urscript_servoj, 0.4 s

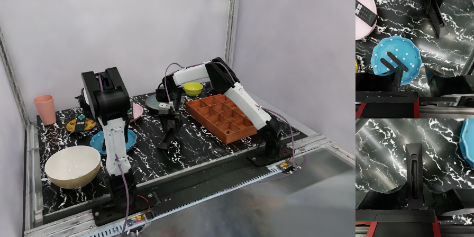R joints 32 143 117 -80 -44 -112, 314 4 18, -53 48 -70, 66 75 0, 44. L joints 2 87 53 -38 42 63, 297 226 82, 25 -66 -70, -93 -37 2, 62. Camera -633 421 705, 78 -37 -51, -44 -90 0
servoj([0.5655, 2.4890, 2.0489, -1.4044, -0.7605, -1.9593]) # right
rq_move(122) # right
servoj([0.0363, 1.5193, 0.9188, -0.6640, 0.7366, 1.1039]) # left
rq_move(68) # left

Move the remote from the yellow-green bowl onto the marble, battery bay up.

servoj([0.5619, 2.4887, 2.0489, -1.4129, -0.7774, -1.9680]) # right
rq_move(171) # right
rq_move(67) # left
